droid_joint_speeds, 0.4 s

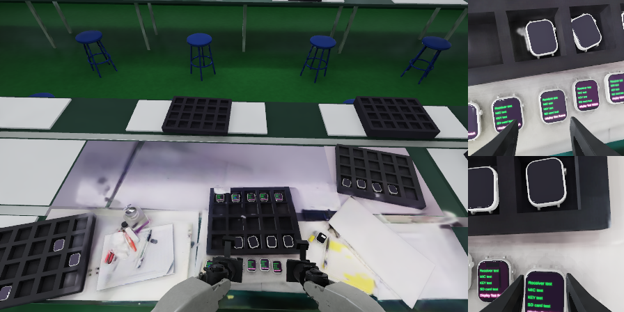R joints 5 -36 45 91 -66 -19 -36, 377 -168 34, 47 8 -88, -3 -99 -11, 37. L joints -3 31 -49 -96 62 28 -35, 373 59 76, 42 -22 -88, -16 -97 17, 45. Torso joints -36. Base. Camera 157 62 976, 62 -1 -78, -1 -100 1

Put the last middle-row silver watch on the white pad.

[-0.03, 0.05, 0.02, -0.12, 0.03, 0.03, 0.06, 0.69, 0.00, 0.00, 0.00, 0.00, 0.00, 0.00, 0.00, 0.50, 0.000, 0.000, 0.000, 0.000]
